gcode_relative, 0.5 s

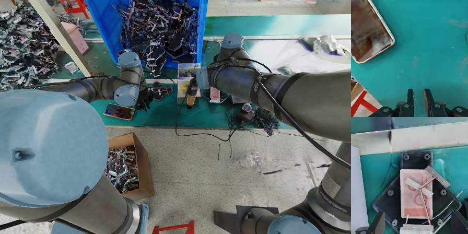R 644 -183 59, 8 -1 -100, -8 -100 0, 88. L 511 198 57, 0 0 -100, 76 -65 0, 17. Camera 71 -4 738, 49 6 -87, 5 -100 -4

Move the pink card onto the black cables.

T1 G91 G1 X-1.8 Y-0.9 Z-15.0 A0.0 B-0.2 C0.6 S65.6
T2 G91 G1 X0.0 Y0.0 Z0.0 A0.0 B0.0 C0.0 S17.7
